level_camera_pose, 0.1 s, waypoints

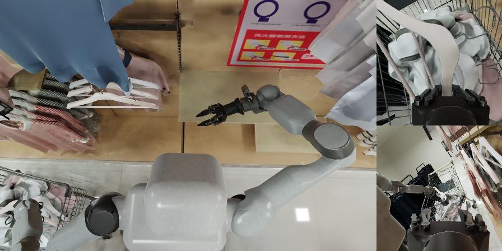R 37 1022 393, -93 25 -26, -9 53 84, 64. L -856 1461 19, -44 90 -3, 45 24 86, 24. Camera 1312, -1 94 34, 100 1 0
R509756348407525474491553584064 L286865255456590497545524586024

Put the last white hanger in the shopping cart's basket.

R509755348407526474492554584065 L286868253458591496546525585000
